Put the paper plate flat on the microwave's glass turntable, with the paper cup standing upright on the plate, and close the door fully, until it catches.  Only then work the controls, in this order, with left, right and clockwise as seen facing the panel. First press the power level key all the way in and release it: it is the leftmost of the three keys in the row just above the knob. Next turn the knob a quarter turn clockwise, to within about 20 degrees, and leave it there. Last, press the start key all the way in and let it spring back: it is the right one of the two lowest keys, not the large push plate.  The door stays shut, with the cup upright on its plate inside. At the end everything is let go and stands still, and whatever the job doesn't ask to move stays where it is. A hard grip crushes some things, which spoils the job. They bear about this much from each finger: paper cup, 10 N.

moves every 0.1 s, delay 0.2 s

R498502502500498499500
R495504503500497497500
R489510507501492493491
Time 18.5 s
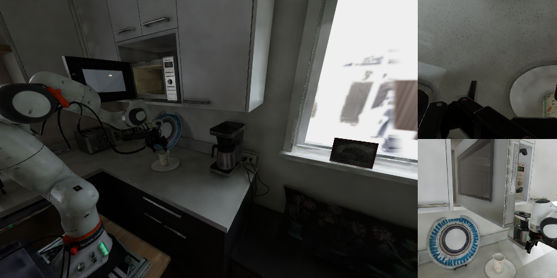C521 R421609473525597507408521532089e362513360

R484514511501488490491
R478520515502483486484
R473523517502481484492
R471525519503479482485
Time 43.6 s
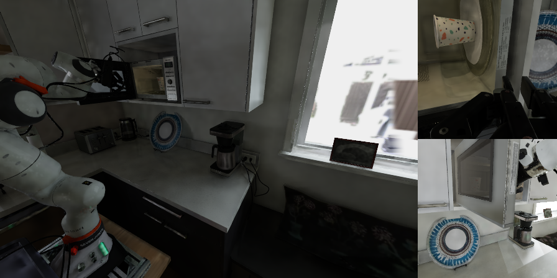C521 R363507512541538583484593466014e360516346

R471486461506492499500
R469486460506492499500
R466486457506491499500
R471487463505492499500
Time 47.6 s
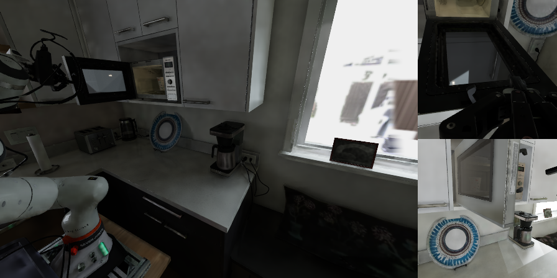C521 R321499463516526595496597474000e367534311

R498499501
R491497504501500501500
R484496506501502501500
R471493512501504501500
R462491518500506501500
R459490521500507502500
R458489525499509502500
R459487528499510503500
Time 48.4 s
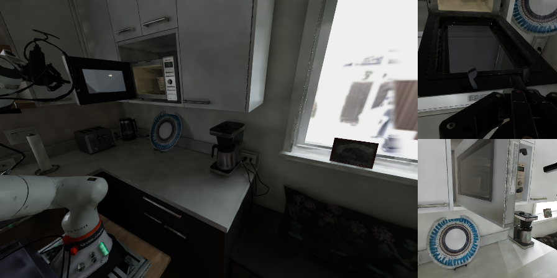C521 R313498465518525595497597476000e362532313

R459486530499510503500
R470486524500508503500
R479486531500509503500
R486484537501511502500
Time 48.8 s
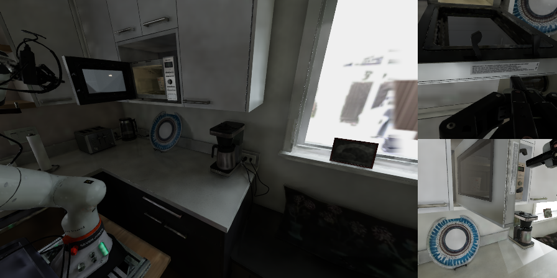C521 R299497472526526593495597475000e350527323

R489484536501511502500
R505483536502511502500
R521482534502510502500
R526482525502509502500
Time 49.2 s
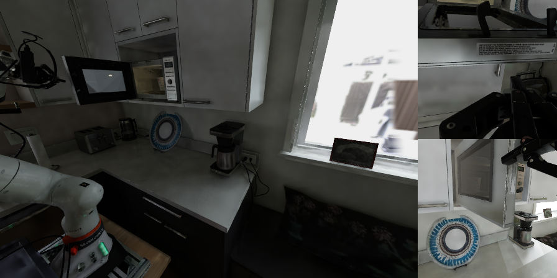C521 R296497480533527591493596474000e343524332

R534484512503507501500
R538487499504506500500
R545488490505505499500
R500500500500500500500
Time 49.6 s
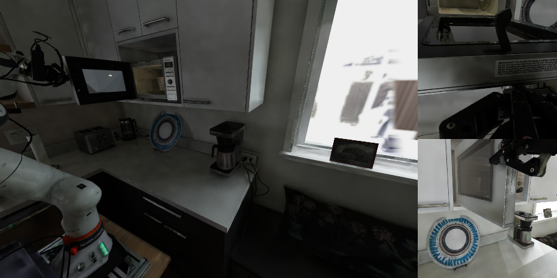C521 R304494488539527588490596475000e341522339

R500500500
R492502501
R496499502
R499497501
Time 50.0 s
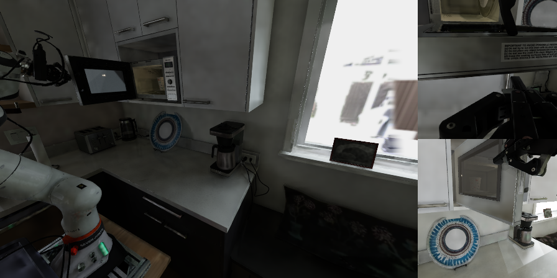C521 R306494488539527588490596475000e341523338

R499497501
R499497501
R499497501
R501496500
R504495499501500501500
R510494497
R517492495501502500500
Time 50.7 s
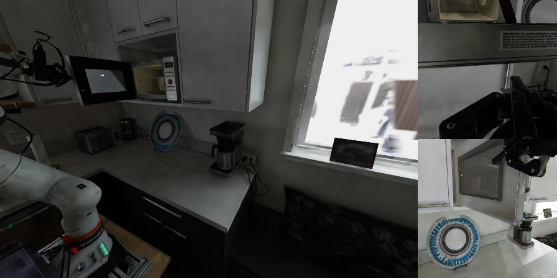C521 R305494488539527588490596475000e342522338

R523491491502502500500
R526492488502502500500
R531494484503502499500
R535498482503501499500
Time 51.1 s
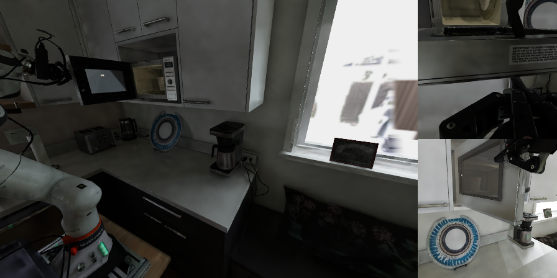C521 R310492488541527587489596476000e342523337

R542501480504501498500
R548503479504501498500
R539504482504501498500
R541504483504501498500
